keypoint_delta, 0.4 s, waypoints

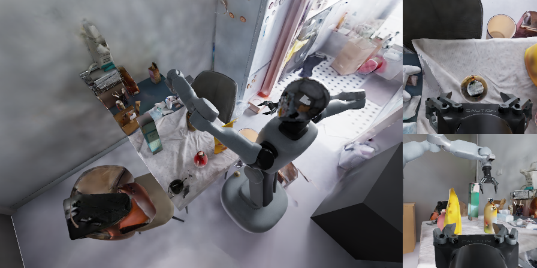R 433 1002 860, -96 0 -28, -28 0 96, 79. L -80 943 832, 20 97 15, 59 0 -81, 100. Camera 1201, 0 84 54, 100 0 0

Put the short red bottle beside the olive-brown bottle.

R500500500501500496499500504 L481516389469502462513504497
